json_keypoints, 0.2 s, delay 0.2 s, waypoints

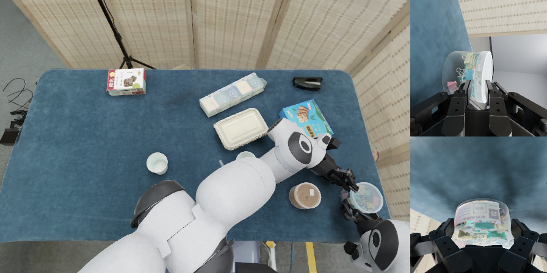R 312 -545 40, 63 -25 -73, 37 93 0, 81. L 374 -505 70, -51 -81 -29, -16 -25 96, 22. Camera 244 -36 821, 35 2 -94, 6 -100 0
{"right": {"points": [236.0, -514.4, 127.7, 292.9, -591.6, 39.8, 330.5, -498.2, 39.8]}, "left": {"points": [435.3, -407.6, 104.7, 371.2, -510.1, 89.6, 377.8, -499.7, 49.5]}}

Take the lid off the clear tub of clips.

{"right": {"points": [235.5, -513.5, 118.5, 292.9, -587.8, 29.6, 328.3, -498.6, 29.7]}, "left": {"points": [435.1, -410.5, 105.6, 371.0, -512.9, 90.1, 378.0, -502.7, 50.4]}}
